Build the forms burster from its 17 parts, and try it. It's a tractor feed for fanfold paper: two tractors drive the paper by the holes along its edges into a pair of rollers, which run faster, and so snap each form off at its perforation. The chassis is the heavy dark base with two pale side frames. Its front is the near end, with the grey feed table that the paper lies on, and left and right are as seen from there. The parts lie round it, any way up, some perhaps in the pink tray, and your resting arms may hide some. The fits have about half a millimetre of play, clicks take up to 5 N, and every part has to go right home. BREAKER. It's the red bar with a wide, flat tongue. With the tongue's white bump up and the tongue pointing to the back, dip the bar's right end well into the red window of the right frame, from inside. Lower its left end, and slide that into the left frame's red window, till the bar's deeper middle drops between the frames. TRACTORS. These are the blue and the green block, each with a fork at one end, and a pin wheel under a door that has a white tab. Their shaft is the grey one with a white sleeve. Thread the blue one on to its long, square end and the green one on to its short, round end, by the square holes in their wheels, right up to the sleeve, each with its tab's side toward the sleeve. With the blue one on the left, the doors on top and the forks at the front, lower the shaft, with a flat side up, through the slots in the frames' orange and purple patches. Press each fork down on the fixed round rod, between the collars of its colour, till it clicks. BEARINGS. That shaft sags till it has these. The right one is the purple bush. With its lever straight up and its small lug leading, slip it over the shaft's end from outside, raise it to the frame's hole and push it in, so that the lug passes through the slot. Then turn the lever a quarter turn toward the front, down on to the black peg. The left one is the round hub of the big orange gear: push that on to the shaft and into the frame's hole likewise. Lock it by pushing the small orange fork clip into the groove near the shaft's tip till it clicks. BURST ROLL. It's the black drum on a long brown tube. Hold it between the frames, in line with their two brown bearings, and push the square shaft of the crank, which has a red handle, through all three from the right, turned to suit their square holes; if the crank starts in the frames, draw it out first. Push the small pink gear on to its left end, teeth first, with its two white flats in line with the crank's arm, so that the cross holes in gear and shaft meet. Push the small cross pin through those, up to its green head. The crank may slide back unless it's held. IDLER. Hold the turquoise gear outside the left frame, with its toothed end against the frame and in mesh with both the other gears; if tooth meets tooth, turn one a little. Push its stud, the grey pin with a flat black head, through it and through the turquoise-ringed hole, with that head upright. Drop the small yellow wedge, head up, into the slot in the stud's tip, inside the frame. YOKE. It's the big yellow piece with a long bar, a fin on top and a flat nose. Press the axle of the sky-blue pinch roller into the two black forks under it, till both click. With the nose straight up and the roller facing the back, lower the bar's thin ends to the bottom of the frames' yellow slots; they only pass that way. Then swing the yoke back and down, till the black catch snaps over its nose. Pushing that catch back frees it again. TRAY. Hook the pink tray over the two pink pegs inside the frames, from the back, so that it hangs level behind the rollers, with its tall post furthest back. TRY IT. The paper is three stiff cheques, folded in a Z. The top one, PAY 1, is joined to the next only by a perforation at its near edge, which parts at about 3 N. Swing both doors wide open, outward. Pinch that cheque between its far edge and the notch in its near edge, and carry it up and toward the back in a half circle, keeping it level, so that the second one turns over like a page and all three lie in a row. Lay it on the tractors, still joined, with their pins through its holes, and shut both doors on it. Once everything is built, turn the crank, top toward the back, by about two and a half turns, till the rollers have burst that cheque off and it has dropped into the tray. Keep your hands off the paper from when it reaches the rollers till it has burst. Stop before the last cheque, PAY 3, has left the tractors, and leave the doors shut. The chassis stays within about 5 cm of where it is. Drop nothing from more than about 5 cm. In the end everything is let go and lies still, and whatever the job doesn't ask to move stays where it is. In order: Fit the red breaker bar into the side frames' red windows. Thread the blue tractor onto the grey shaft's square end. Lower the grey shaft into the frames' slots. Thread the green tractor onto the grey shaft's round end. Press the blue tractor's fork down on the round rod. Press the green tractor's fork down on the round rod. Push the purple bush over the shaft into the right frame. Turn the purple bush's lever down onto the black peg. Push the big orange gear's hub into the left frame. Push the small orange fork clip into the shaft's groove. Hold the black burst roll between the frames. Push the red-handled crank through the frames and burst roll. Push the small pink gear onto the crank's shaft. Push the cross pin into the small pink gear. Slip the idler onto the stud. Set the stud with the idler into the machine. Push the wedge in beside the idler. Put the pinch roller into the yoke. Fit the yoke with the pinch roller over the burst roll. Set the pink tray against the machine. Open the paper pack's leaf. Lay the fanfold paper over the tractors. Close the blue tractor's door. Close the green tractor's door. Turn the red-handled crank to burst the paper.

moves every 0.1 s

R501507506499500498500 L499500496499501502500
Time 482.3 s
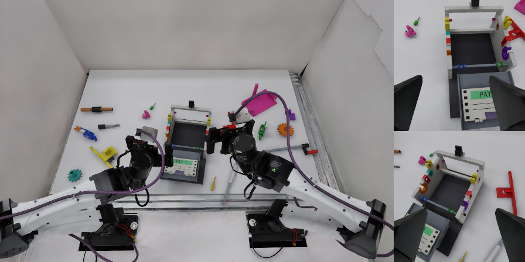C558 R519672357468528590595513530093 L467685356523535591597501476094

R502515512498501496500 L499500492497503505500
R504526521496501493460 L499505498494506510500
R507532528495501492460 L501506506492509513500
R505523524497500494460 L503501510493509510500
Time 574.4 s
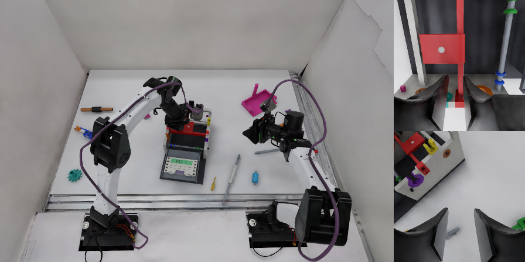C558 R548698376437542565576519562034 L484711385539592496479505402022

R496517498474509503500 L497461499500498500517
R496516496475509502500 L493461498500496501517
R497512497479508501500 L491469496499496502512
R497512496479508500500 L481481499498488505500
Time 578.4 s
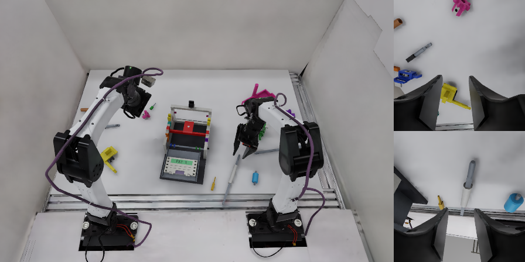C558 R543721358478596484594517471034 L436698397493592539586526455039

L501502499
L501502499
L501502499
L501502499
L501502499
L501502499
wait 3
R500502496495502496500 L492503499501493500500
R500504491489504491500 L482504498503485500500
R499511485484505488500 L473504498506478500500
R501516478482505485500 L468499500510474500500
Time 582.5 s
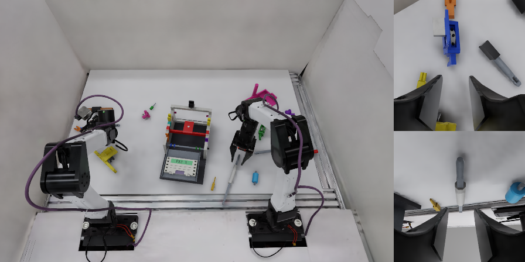C558 R542726352490594467594497465034 L386726386435564542557504582039

L492508501499499503500
L494505502499500503500
L495504501
L496503501
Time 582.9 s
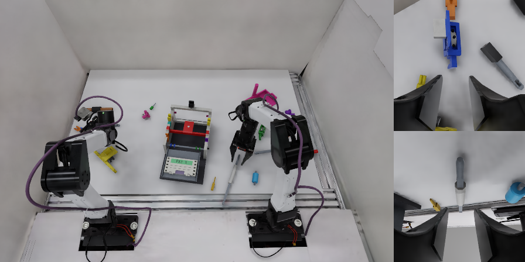C558 R542726352490594467594497465034 L385727386435563542556503583039

L496503500498500502500
L496503500498500502500
L496503500498500502500
L497502500
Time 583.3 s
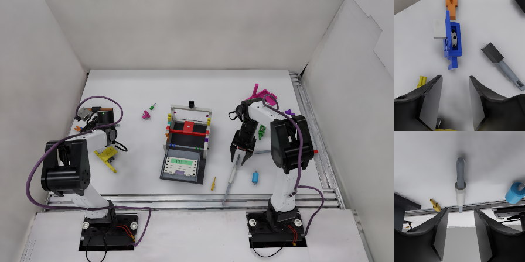C558 R542726352490594467594498465034 L385727386435563541557505582039

L497500500
L498499500
L498498500
L499498500
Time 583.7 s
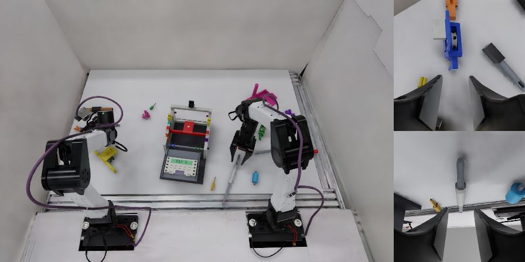C558 R542726353490594467594498465034 L385728386434563541557505582039

hold
hold
hold
hold
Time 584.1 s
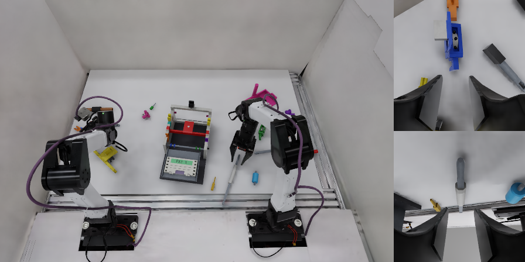C558 R542726353490594467594498465034 L384727386434563541556506582039

hold
hold
R499506498 L495503503497498504500
R498511495 L490505505493496509500
R497516494 L486508508491495512500
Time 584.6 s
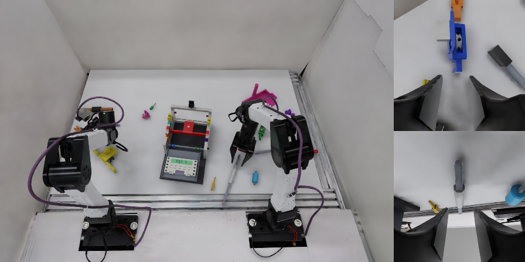C558 R542727351490594466594497465034 L382730386430562536554512583039

R496516495 L485504510492495512500
R495512499501501501500 L488498508495497509500
R496511500 L490496508498498506500
R496511500 L491496508500499504500
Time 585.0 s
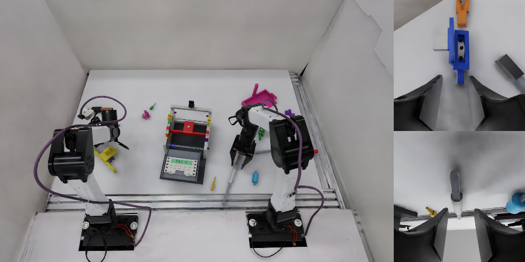C558 R543731350490594467593497464034 L379732387425558530550522584039

R495511498 L491498509
R495511497 L492499509
R494511497 L491499510
R495512497 L491499510
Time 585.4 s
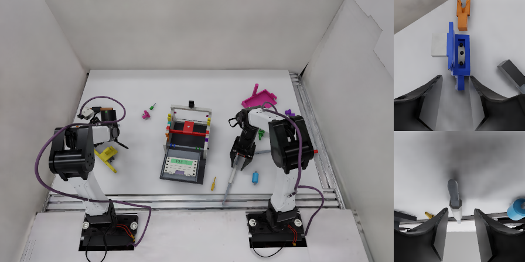C558 R543733350490594468593498464034 L377733387423557529549523584039

R494510498 L493499510
R495508498 L496499508
R495506498 L498499507
R495505497 L499499507
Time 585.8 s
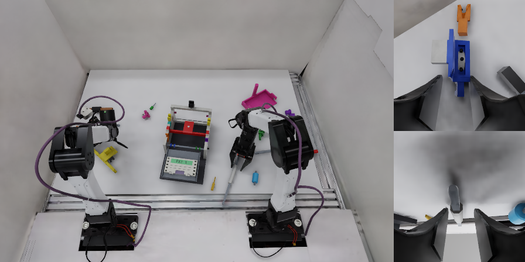C558 R542735350490595469593498463034 L376733388423556530549523584039

R495504497 L500499506
R495504497 L500499507
R496504497 L500499506
R497504498 L500499504
